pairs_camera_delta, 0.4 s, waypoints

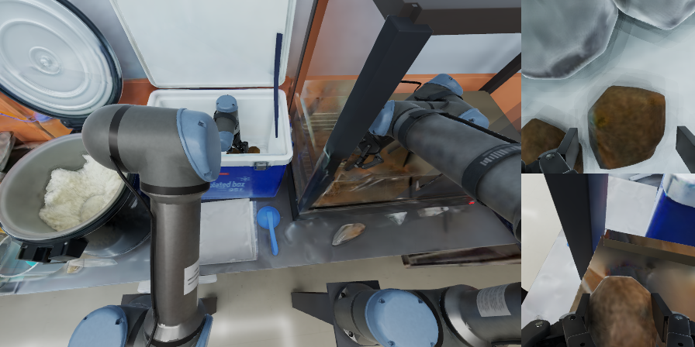R 268 -39 711, -62 57 55, -38 -82 42, 54. L -126 -102 1042, -3 47 88, -92 -35 16, 81. Camera 942, 3 -47 -88

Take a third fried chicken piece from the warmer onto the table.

R: position x=+1 y=-5 z=-10 rotation rx=+0.3 ry=+0.0 rz=-0.1 grip=-5 | L: position x=+0 y=+0 z=+0 rotation rx=+0.0 ry=+0.0 rz=-0.1
